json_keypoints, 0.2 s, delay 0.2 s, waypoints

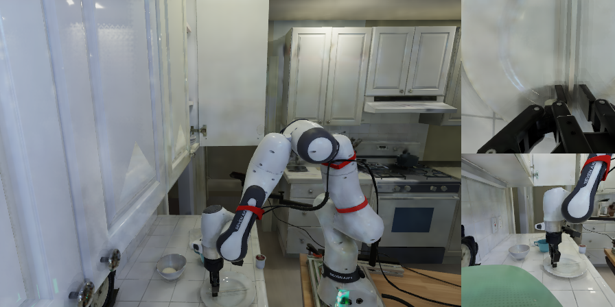R 457 78 26, 0 0 -100, -31 95 0, 22. Camera 261 850 758, 17 -96 -23, -99 -17 0
{"arm": {"points": [457.4, 78.0, 146.2, 463.5, 57.9, 26.2, 450.8, 97.4, 26.1]}}

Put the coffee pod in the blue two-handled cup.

{"arm": {"points": [431.6, 52.9, 216.2, 440.1, 24.3, 96.1, 421.9, 81.3, 96.2]}}
